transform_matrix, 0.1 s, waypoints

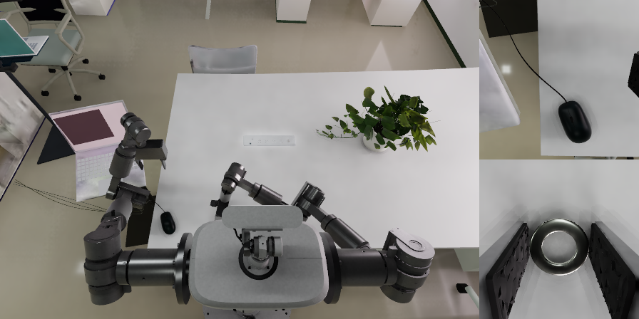R 332 133 14, 3 15 -99, 98 -18 0, 35. L 474 428 209, 0 1 -100, 3 -100 -1, 94. Camera -126 45 1249, 52 0 -85, 0 -100 0
right matrix: 0.175 0.984 0.029 0.332 0.972 -0.177 0.154 0.133 0.157 0.001 -0.988 0.014; gripper: 0.035
left matrix: 0.999 0.033 -0.005 0.474 0.033 -0.999 0.006 0.428 -0.005 -0.006 -1.000 0.209; gripper: 0.094

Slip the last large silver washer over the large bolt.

right matrix: 0.180 0.983 0.032 0.334 0.972 -0.183 0.147 0.129 0.150 0.005 -0.989 0.025; gripper: 0.000
left matrix: 0.999 0.033 -0.004 0.474 0.033 -0.999 0.006 0.429 -0.004 -0.006 -1.000 0.209
